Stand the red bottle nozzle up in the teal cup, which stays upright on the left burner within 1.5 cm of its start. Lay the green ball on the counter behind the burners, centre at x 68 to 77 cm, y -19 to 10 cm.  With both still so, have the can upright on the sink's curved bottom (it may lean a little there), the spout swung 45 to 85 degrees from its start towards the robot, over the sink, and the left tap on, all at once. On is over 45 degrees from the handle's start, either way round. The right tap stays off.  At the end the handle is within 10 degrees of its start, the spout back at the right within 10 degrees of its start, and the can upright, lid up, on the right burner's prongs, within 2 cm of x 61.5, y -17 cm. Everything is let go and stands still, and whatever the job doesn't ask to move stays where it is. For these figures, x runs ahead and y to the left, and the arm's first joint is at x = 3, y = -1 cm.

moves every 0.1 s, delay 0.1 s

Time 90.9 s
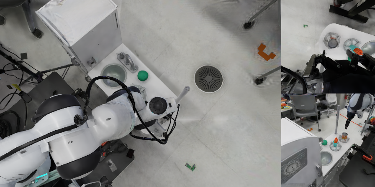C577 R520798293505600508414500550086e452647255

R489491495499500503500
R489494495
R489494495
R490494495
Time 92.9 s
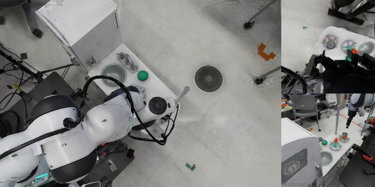C577 R517796291502600507414498550086e450643253

R502501501
R502501501
R502501501
R502502501
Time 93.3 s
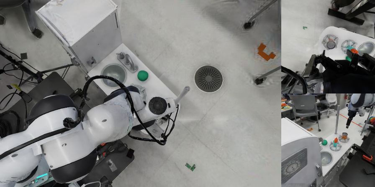C577 R517796291502600507414498550086e450643253

R502502501
R501502500
R501502500
done
